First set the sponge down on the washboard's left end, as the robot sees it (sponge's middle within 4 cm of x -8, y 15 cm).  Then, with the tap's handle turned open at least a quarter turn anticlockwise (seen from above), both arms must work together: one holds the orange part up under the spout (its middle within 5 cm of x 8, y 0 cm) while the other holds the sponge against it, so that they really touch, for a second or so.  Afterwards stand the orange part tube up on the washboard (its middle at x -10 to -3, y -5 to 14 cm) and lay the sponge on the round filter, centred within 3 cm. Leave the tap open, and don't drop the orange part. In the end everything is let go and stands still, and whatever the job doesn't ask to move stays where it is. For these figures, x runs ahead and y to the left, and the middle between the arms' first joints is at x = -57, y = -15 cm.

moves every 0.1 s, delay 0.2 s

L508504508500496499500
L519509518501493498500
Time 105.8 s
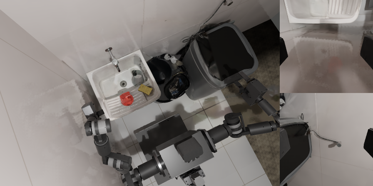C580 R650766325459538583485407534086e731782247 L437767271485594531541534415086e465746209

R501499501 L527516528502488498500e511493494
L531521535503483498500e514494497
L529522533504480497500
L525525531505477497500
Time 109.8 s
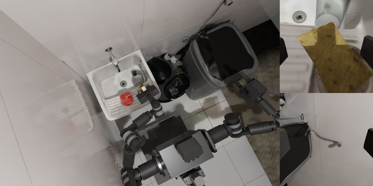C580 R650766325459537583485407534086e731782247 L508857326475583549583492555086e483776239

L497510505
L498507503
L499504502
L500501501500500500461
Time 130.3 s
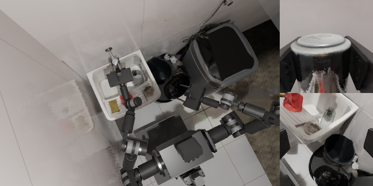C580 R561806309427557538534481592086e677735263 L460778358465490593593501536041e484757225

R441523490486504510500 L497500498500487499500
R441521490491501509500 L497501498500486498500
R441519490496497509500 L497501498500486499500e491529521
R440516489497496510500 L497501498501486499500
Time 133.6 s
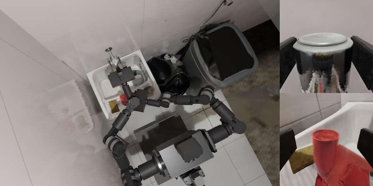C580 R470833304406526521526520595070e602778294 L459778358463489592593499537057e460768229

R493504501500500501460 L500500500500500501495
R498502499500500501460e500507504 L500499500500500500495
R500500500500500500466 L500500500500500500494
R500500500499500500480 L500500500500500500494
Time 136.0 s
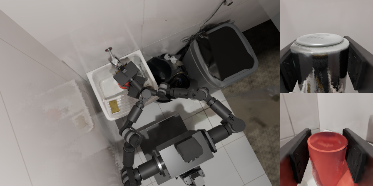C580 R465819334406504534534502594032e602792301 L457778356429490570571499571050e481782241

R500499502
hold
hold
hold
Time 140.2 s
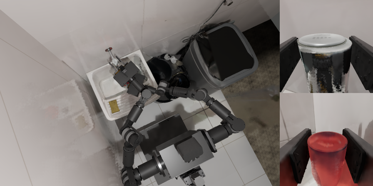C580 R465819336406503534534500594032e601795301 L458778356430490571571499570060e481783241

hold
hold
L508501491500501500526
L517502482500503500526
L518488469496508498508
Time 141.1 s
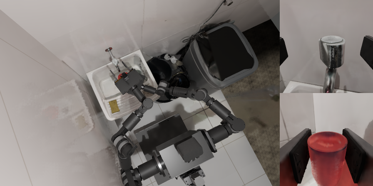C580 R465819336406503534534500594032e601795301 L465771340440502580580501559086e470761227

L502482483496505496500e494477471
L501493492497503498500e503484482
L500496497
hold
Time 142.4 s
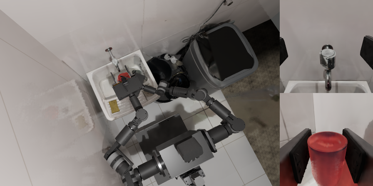C580 R465819336406503534534500594032e601795301 L471758335456502590590500544086e468746211

L525492507505513507500e514489487
L526498505503514506500e516489486
L524506503500515506500e517488484
L520513500496514506500e518489483
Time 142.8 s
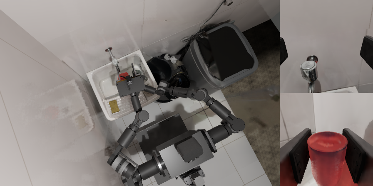C580 R465819336406503534534500594032e601795301 L482755339474493596596505526086e473742205

L516522495493513506500e519489482
L509529490490512504500e520490481
L499537485486509503500e520491480
L489541479483506502500e521492479
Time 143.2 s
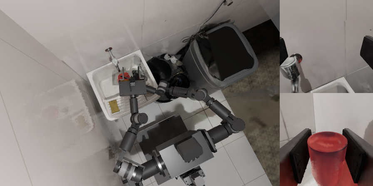C580 R465819336406503534534500594032e601795301 L489764337494501600599513506085e481737198

L481545472482503500500e521493479
L473545466481499499500e521495480
L467544460480496499500e521496480
L463541454480493497500e520497480
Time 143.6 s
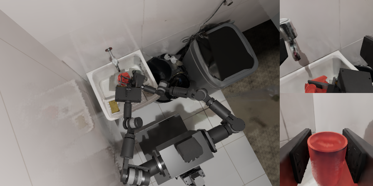C580 R465819336406503534534500594032e601795301 L481783326499528596599512497085e490734190

L462537451481491496500e520499482
L464532449483489495500e518500484
L466528449485488495500e516500485
L470523452487489495500e514501487
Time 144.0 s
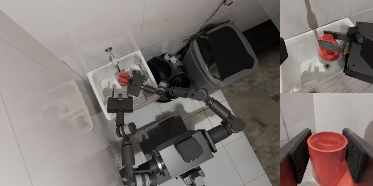C580 R465819336406503534534500594032e601795301 L466800305491554584600506508085e498733182

L476518457489489495500e512501490
L482514464491491496500e509501492
L487510474493494498500e506501494
L492506485496496498500e504501497
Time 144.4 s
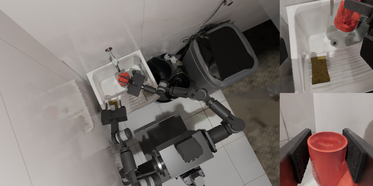C580 R465819336406503534534500594032e601795301 L456808287483568572597501522085e503734178

L497502494e502500499
hold
hold
hold
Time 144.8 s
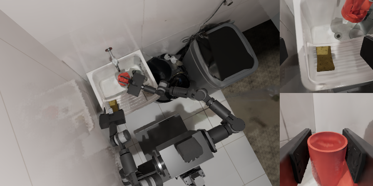C580 R465819336406503534534500594032e601795301 L454810283482570568597500526085e504734177

hold
L500510500498499499491
L500520501495498498491
L500535501491497497500
L499546501488497495500e487504531
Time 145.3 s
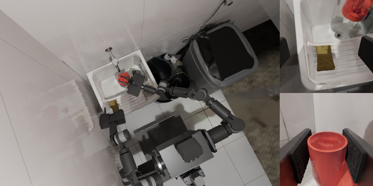C580 R465819336406503534534500594032e601795301 L453814283482573566596500527078e503735181

L499554500486496495500e481506537
L500558501485496495500
L500550502486497495500
L499541501488497495500
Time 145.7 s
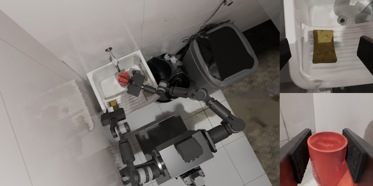C580 R465819336406503534534500594032e601795301 L453835284484585550594498533077e498737194

L498533503494499498500
L498528505
L498522507e485505512
L498518507e484505511
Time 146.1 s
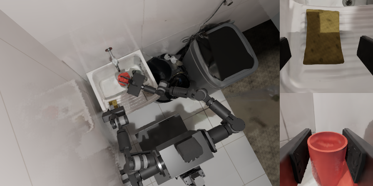C580 R465819336406503534534500594032e601795301 L453850285487591540593498535077e493742206

L499513506
L499510504
L499507503
L499505502
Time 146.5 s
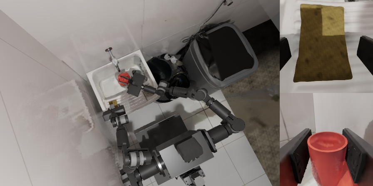C580 R465819336406503534534500594032e601795301 L452856287487591540594498535077e489744209

L500502501499499500470e492499500
L500500500500499500470e492498498
L500500500500501500488
L500500500500501500494
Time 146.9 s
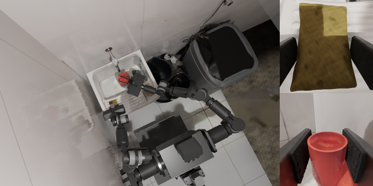C580 R465819336406503534534500594032e601795301 L452857288486591540593498537054e487744210

L500500499500500500494
L500500500500500500494
L500500500500500500504
hold
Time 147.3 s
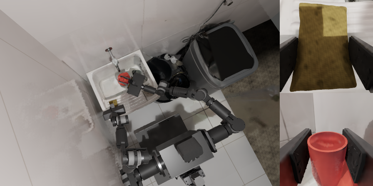C580 R465819336406503534534500594032e601795301 L452857288487591540593498536053e487744210

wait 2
R499500501497500501490 L501490502
R499499503493500503490 L502479504
R500499505488499504490 L506475509503502501500
R500498507485499505490 L509475513505504501500
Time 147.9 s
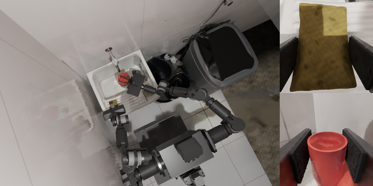C580 R464818336406502534534506594032e601796302 L452853289486591540593498536053e487743208

R500498509483499506490 L514476520511508503500e498491485
R499498509481499507490 L518476526516511505500e500491485
R500499508484499506490e498500498 L518478525516511506500
R500499506487499505490e497495496 L516481523514510505500
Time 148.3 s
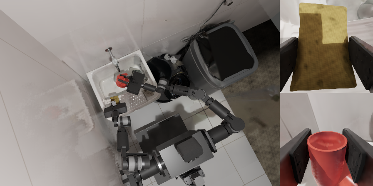C580 R464817339405502532531533589032e602798304 L458843297488583554597498526053e488740204

R499496504493500502490 L511487516509507503500
R500499503495500501490 L507492510506504502500
R500500501 L503496504503502501500
hold
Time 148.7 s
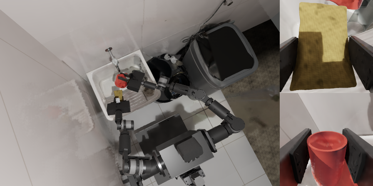C580 R464817341405503531529547583032e602798303 L463837304490573567599500515053e489739201

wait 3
L500500501
L501500502
L501500503
L501500503
L500501502
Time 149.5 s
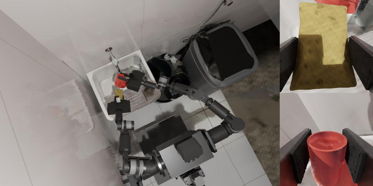C580 R464817341405503531528547583031e602798303 L463836305490573568599500514053e489739201

L500501502
L501500502
L501500502
L500500502
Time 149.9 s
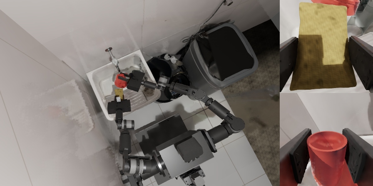C580 R464817341405503531528547583031e602798303 L464836306490573568599500514053e489739202

L500500503
L501500503
L501500502
L501501502
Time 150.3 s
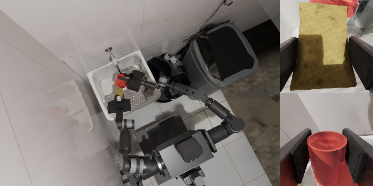C580 R464817341405503531528547583031e602798303 L464836307490573568599500514053e489739203

L501501502
L500500503
L500500502
L501500502
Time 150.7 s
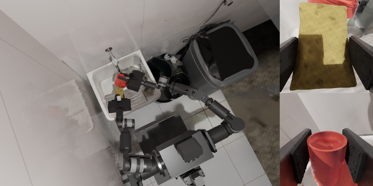C580 R464817341405503531528547583031e602798303 L464836308490573568599500514053e490740203

L501500502
L500500502
L500500503
L501501502
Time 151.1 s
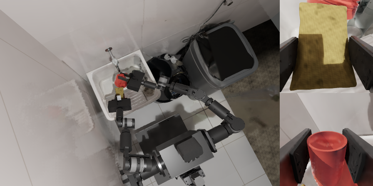C580 R464817342405503531528547583031e602798303 L464837308490573568599500514053e490740204

L501501501
L500500502
L501500503
L501500503
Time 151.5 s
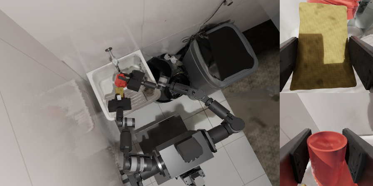C580 R464817342405503531529547583031e602798303 L464837309490573568599500514053e490740204

hold
L500500500
hold
hold
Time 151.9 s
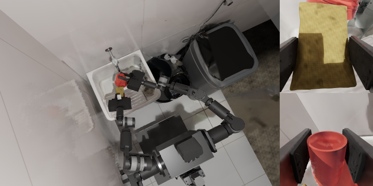C580 R465817342405502531529547583031e602798303 L465837310490573568599500514053e490741205

hold
L500500501
L501500503
L501500502
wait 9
L497497490
L495494480
L494479471499498500500
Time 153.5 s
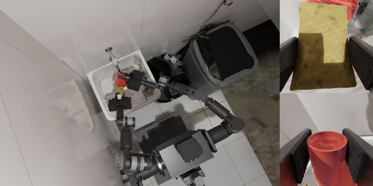C580 R465817342405502531529548583031e602798303 L465837309490573568599500514053e490739202

L494466466498497500500
Re496491493 L495456466499496500500
Re495490491 L496452466498495500500
R500501490503499497490 L496456470498496500500
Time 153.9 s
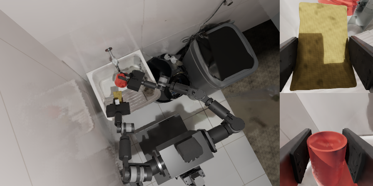C580 R464817341405503531528549583031e602797303 L462824296487574566598501518053e491734189

R501504481504498496490 L497463475499496499500
R502507470504497493490 L498476483499497499500
R502512462506496490490 L499485490
R503513461506496490490 L499493495
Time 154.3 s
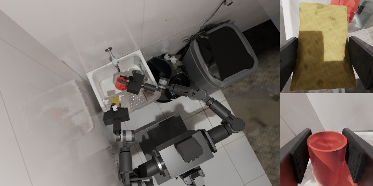C580 R464819332404508528528540587031e601792301 L461809285484576563597500523053e492732175

R504513461507496490490 L500498499
R504513465507497490490
R504513470507497490490
R504514484505499494490e496490487 Le493499498
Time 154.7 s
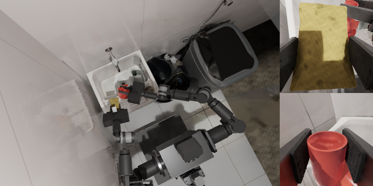C580 R465825312404520521525526593031e601782295 L461808284485576563597500524053e492731172

R504514494502501497490e496498493 Le492499498
R505516502499503499490
R505517506499503500490
R504513509
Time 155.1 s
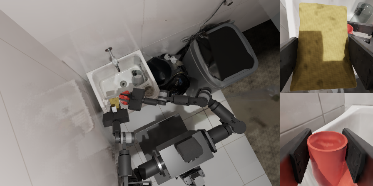C580 R466830303405525518524520595031e599779290 L461807284485576563597500524053e491731172

R503509511500503501490
R503506512500503501490
R503504512499503500490
R503502512499503500534
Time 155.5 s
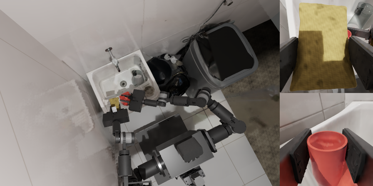C580 R466834302405525518523519595031e598780290 L461807284484576563597500524053e491731172

R503501512500503500534e501502503
R503502513500503500518e501502503
R503503514499503500500
R502502508
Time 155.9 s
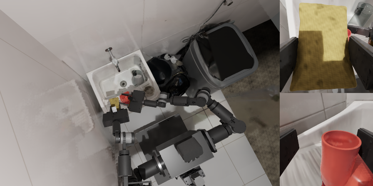C580 R466835302405525519524519595064e598781291 L461807284484576563597500524053e490731172

R501501504
R501500503
R501500502
hold
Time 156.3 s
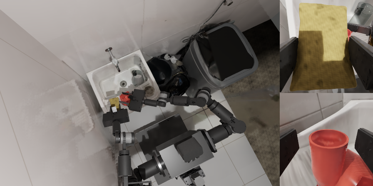C580 R466835304405525520525520595064e598781291 L461807284484576563597500524053e490731172

hold
hold
R510496498
R519493496
R527488498
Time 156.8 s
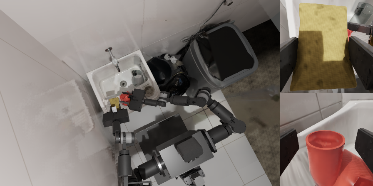C580 R468834304405525520525520595064e600778291 L461807284484576563597500524053e490731172

R531487500
R537484508500502502500e526478515
R541483515501504504500e529481517
R547481523501506504500
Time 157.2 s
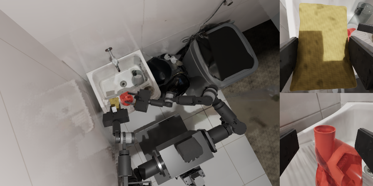C580 R481829304405524521526519595064e608768293 L461807284484576563597500524053e490731172

R551480526502506504500
R552479528503506505500 L508500505499499500500
R552480528502506504500e541486516 L517501510498498500500
R552479528502506504500e544488516 L530502518496498499500e510502520
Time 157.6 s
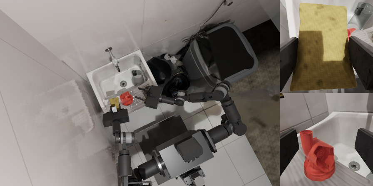C580 R502822314406518529532519593064e622760299 L462808284484577562597500525053e492732174

R552480528502505505500 L539502523495498499500e510504527
R552479527502505505500 L546502528495498499500
R553480527502506504500 L550503530494497499500
R553479527502506504500 L552509530493497499500
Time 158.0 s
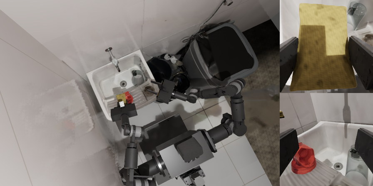C580 R524814325408511537538518591064e640755304 L477808294483580557596500528053e496734184

R552479527502506504500 L551514530493496498500e489515550
R550481526502505504500 L546523528494497498500
R547482524502505504500 L542532526495499499500
R536486519502504504500 L536544521496500499500
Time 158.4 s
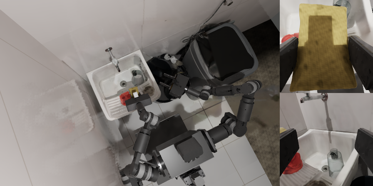C580 R546805336410504544544518588064e660753305 L499812307483585549594499534053e497741203

R526489514501503503500 L529551517497500498500
R516494508 L523555514497500498500
R509496504 L520556512497501498500
R503499501e498495495 L515546509
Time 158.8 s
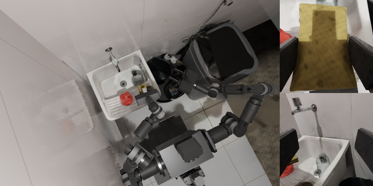C580 R557801343413500548548518586064e672753303 L512833315485588545594498535053e490753222

Re494495496 L511537507498500499500
L507530506
L505528505
L504524504
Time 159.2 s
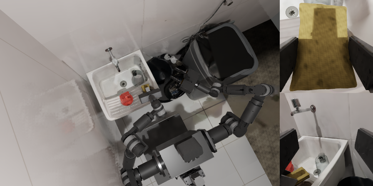C580 R558801343413500548548519586064e673752302 L517850319486590542594498535053e486767234

L502520503
L501514502
L501509501
Re494496496 L501506500
